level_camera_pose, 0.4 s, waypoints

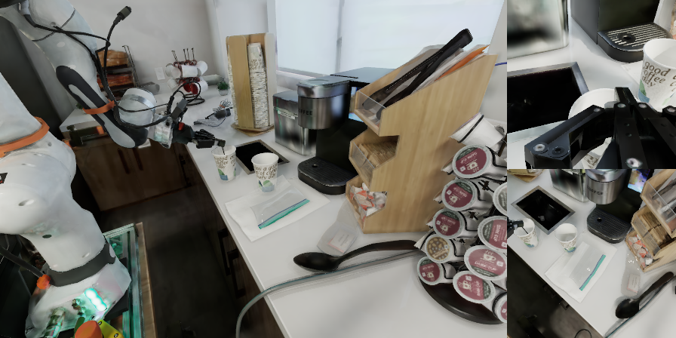R -143 333 802, 92 39 9, 11 -2 -99, 3. Camera 477, -5 49 87, 100 9 0
R464583450592539509511498401003

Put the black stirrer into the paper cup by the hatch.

R464585452592539511512500401043
